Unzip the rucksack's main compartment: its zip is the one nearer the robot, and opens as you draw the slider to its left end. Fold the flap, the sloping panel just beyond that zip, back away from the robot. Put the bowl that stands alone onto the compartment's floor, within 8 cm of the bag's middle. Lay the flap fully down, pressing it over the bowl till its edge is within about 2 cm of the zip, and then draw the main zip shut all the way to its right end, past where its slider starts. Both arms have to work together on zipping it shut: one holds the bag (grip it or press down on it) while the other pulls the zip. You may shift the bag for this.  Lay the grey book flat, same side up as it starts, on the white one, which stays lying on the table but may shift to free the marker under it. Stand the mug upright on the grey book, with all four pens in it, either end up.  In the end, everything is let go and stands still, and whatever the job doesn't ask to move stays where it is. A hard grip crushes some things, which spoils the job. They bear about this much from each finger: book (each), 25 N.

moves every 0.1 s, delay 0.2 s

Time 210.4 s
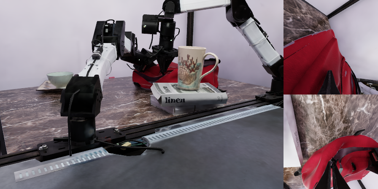C514 R521535507494597524438477575006 L514537559573533560548413490000

R520487494502501499495 L493512499495498501500
R520488494 L493512499495498501500
R517489496500502499495 L493512498495499500500
R516490497 L493512499495499500500
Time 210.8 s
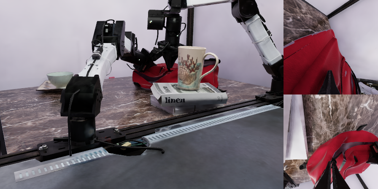C514 R527530504495596526437477574006 L514537559573533560548413490000

R513493498 L493512499495499500500
R510495499 L493512499495498501500
R508495499 L492512499495498501500
R504497499 L492512499495498501500
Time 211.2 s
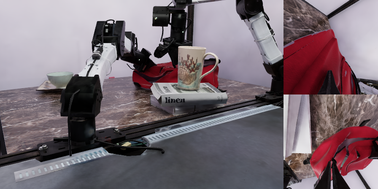C514 R533527504497597526437478575006 L514537559573533560548413490000

L493512499495499500500
L493512498495499500500
R497501500 L493512498495499500500
R496501500 L492512499495498501500
